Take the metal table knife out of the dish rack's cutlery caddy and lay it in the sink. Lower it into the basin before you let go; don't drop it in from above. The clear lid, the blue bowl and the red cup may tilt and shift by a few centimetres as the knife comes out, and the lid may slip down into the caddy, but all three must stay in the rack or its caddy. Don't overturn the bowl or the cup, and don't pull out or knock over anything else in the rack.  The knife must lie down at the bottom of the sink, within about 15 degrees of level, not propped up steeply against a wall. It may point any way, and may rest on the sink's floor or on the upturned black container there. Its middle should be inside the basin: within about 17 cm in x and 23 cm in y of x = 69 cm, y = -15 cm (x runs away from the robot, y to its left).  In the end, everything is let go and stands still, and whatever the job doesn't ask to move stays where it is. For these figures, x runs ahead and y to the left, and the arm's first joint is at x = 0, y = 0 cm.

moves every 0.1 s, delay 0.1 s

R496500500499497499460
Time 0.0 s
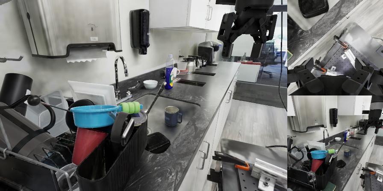C521 R564512355499600500597501522085

R492499500498494497460
R481499501495487493460
R472499501492480489490
R461499501489472485469
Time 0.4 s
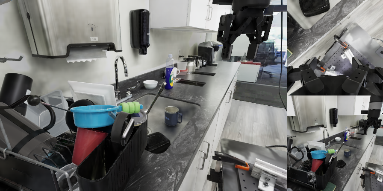C521 R562512355501600498596500527066

R453499501486466481483
R448499501485462479500
R445500501484459478500
R443502501483458478500
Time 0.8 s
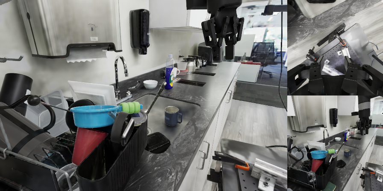C521 R552511356516598490585491551042

R443503501483458477500
R443506500483458477500
R444507499483458477500
R447510498484459478500
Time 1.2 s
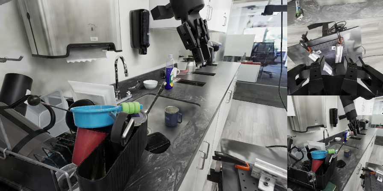C521 R538511357538591486560487579042

R450513497484461479500
R457515495486466482500
R464516495488471484500
R473515495491478488500
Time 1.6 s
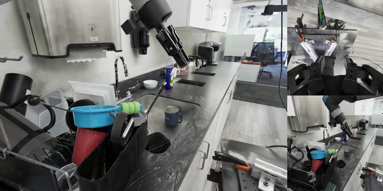C521 R526514357557582490530491595042

R480514495493483491500
R488510496496489494500
R493507497497493496500
R497504499498496497500
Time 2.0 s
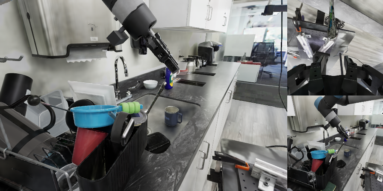C521 R521517356564577495514495599042

R499503499
R500502500
hold
hold
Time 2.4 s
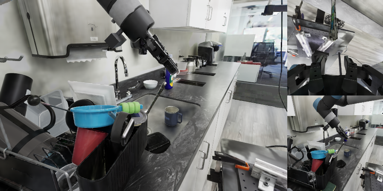C521 R520517355565575495512496599042

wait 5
R497505500
R494510500
R487523501501501500500
R481535502
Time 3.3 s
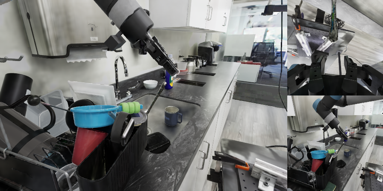C521 R519519356566575495511496599042

R478542502
R477546502
R479543502
R482539502
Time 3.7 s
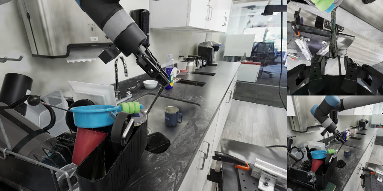C521 R515527356566575496512496599042

R486531501
R490524501
R494514500499501500463
R498507499499501500463
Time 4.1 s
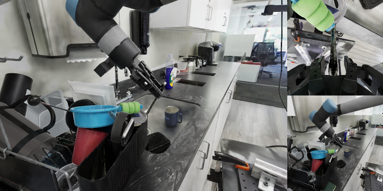C521 R511535357566575496512496599042

R500503499499501500463
hold
R500501500500501500475
R500501500500501500488
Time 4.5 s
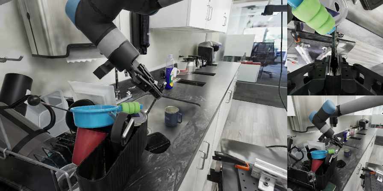C521 R510536357566575495512496599017

R500501500500501500488
R504494499500501500488
R507487499
R514473498
R520460498
R525450497
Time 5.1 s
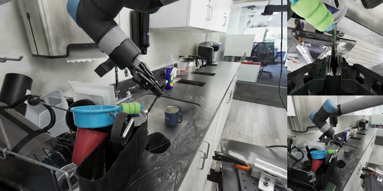C521 R512534357566575494513496599017

R528444497
R529440497
R530438497
R534431497
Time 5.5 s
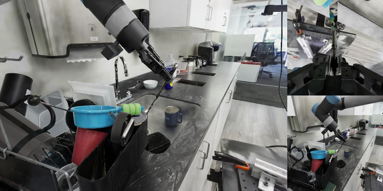C521 R518522356566575493514497599017

R537425498
R537432509501499506490
R536441520502499511490
R532463543503500520490
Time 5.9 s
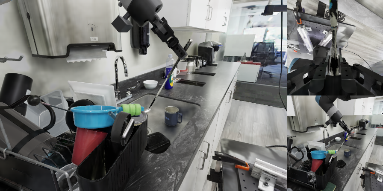C521 R526506355565575493514497599017

R528483562504500528490
R520508573504501532490
R513528578505501535490
R505551574505501534490
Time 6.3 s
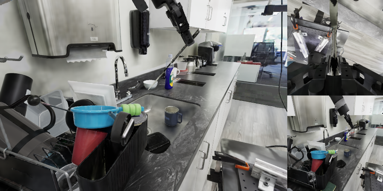C521 R533501368549587495515497599017

R498569569505501533490
R493583560505500531490
R489593552504500529490
R486599544504500527490
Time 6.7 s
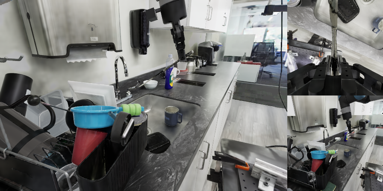C521 R533517385523597498517498599017

R484602539504500525490
R483605534503500523490
R482606531503500522490
R481608528503500521490
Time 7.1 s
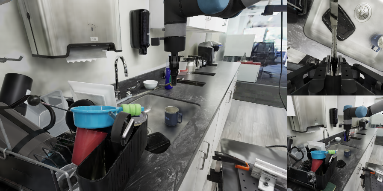C521 R529542395502600501518499598017

R481608525503501520490
R481605522502501519490
R482600520502501517490
R484588516502500515490
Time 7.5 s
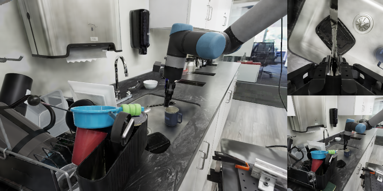C521 R524568402485599504519499598017

R486577514502500513490
R489560510501500510490
R492546507501500507490
R495529504501500505490
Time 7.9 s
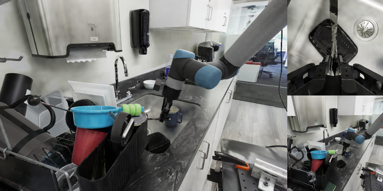C521 R520587406474596505519500598017

R497517502
R498509501
R499504501
R500502500
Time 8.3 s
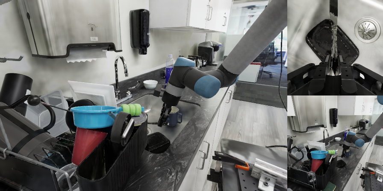C521 R519592407471595506519500598017

hold
hold
hold
hold
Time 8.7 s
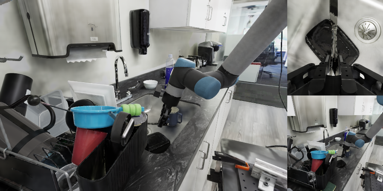C521 R519593407470595506519500598017

hold
R500507500
R500514500
R500530500
R500544500
R500550500
R500552500
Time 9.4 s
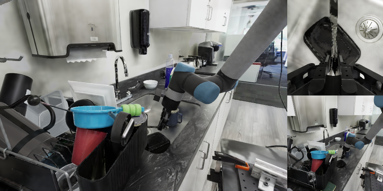C521 R519599407470595506519500598017

R500544500
R500536501
R500526501
R499519501
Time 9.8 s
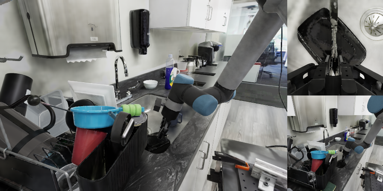C521 R520610407470595506519500598017

R499512501
R499507502
R499504502
R499502502
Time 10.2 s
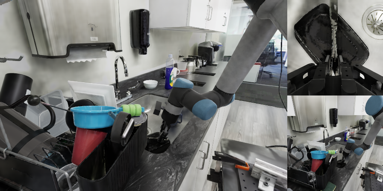C521 R520613406470595506519500598017

R499501502
hold
hold
hold
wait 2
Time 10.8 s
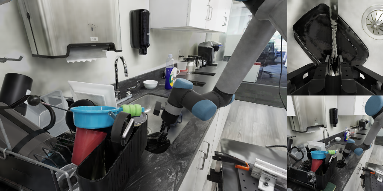C521 R519614407470595506519500598017

hold
R500500499500500500524
R500500499500500500524
R500499499500500500524
R500499499500500500524
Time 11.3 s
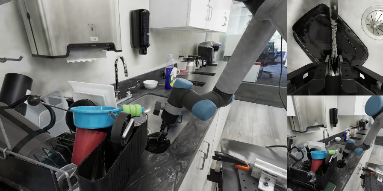C521 R519614407470595506519500598020

R500493499499500499518
R501487499
R502470499
R503455499
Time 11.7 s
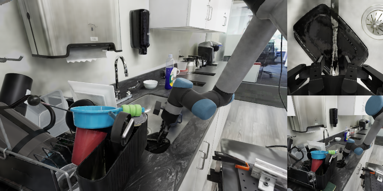C521 R520613407471595506519500598041

R506435499
R510420498
R513416498
R515418497
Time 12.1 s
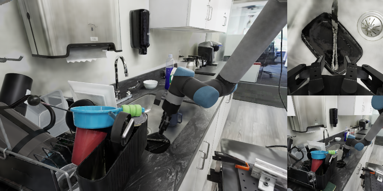C521 R521599407471596505519500598041

R513433497
R511447497
R508465498
R505479498
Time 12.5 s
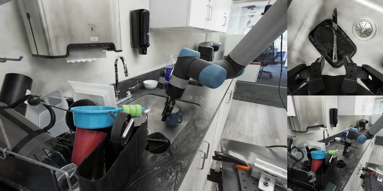C521 R524582406471596505519500598041

R503488499
R502494499
R501496499
R501498499
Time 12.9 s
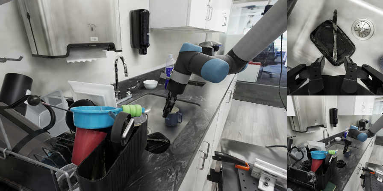C521 R524579406471596505519500598041

hold
hold
hold
hold
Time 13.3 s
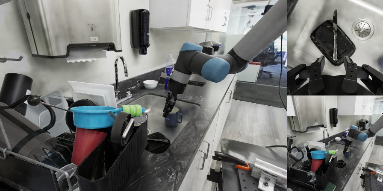C521 R525578406471596505519500598041

hold
hold
hold
hold
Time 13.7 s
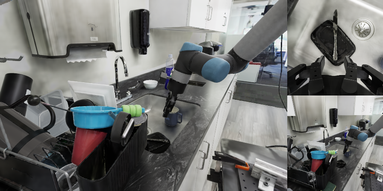C521 R525578406471596505519500598041

hold
hold
hold
hold
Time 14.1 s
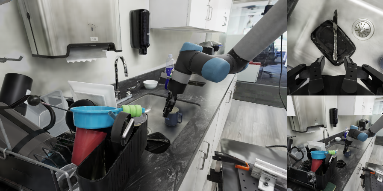C521 R525578406471596505519500598041

hold
hold
hold
hold
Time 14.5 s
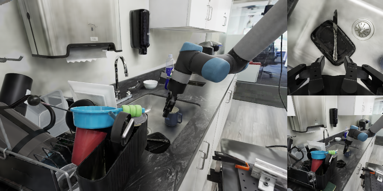C521 R525578406471596505519500598041

done
